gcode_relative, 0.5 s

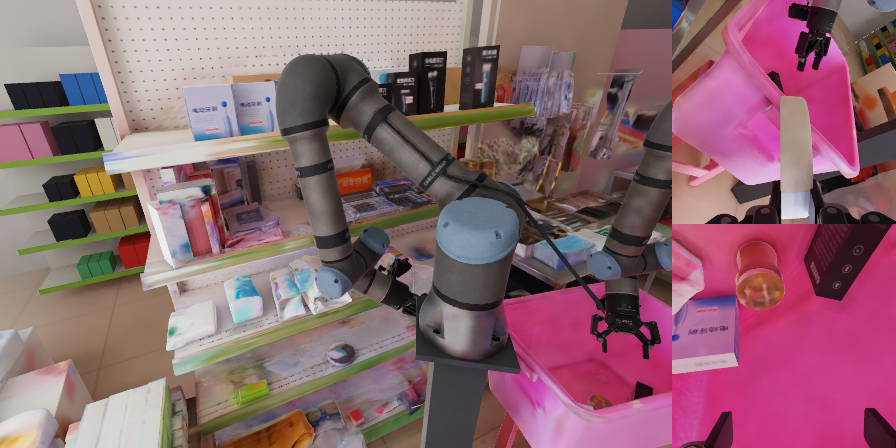R 333 -201 -624, -67 5 -74, -19 -98 11, 88. L 246 310 -483, 4 -88 -46, -52 -42 75, 21. Camera -504 397 146, 88 22 -43, 23 -97 -5

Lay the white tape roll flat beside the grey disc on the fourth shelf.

T1 G91 G1 X-7.0 Y11.2 Z-54.3 A3.5 B-2.2 C0.5 S87.6
T2 G91 G1 X-31.1 Y121.5 Z-78.5 A-4.5 B5.1 C25.6 S0.0
